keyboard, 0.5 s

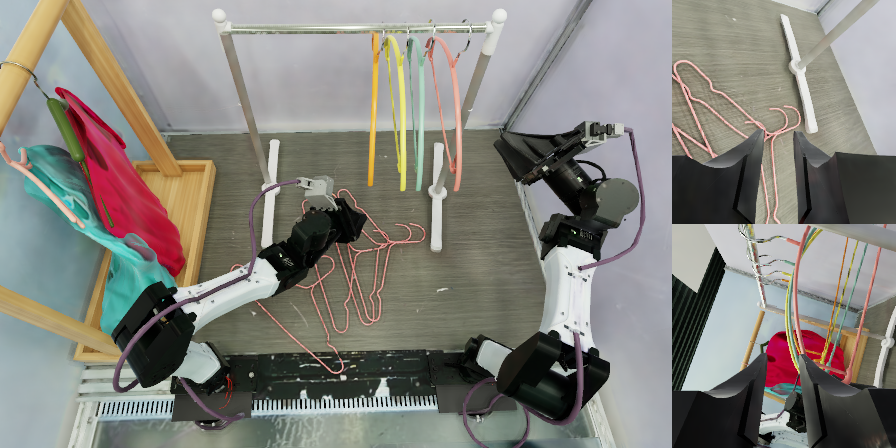R 306 510 431, -59 -22 78, 6 95 31, 31. L 54 753 411, 53 27 81, 77 -56 -32, 27. Camera 947, 1 89 46, 100 -1 0

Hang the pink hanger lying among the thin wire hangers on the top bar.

L> d38 f52 s21 q1 j13 x5
